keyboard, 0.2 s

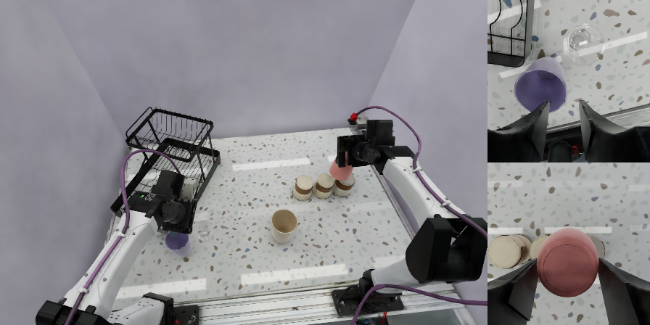R 343 661 545, -7 68 73, 99 0 10, 66. L -204 707 317, 8 93 36, 99 -2 -17, 34. Camera 873, -2 78 63, 100 3 0

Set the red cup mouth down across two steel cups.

R> r1 x40 L> x1
